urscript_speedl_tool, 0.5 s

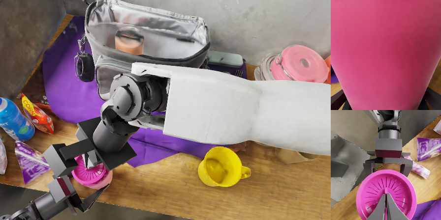R -79 448 90, -40 85 -33, -63 0 78, 2. L -83 590 90, 79 12 60, 60 1 -80, 71. Camera 643, 15 88 45, 99 -16 0

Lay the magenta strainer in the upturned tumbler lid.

speedl(in_tool([-0.073, -0.039, -0.091, -0.19, -0.12, 0.26]), a=5) # right
rq_move(255) # right
speedl(in_tool([0.000, 0.000, 0.000, 0.00, 0.00, 0.00]), a=5) # left
rq_move(168) # left
